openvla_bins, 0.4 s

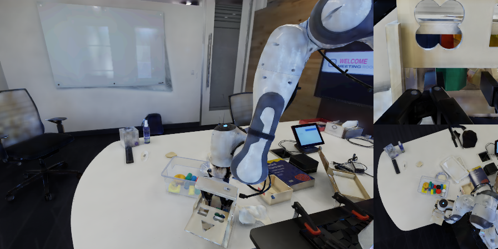R 115 327 719, -3 93 36, -91 -17 37, 46. Camera 664, 2 -94 -35

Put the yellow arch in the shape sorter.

122 65 118 128 122 130 133
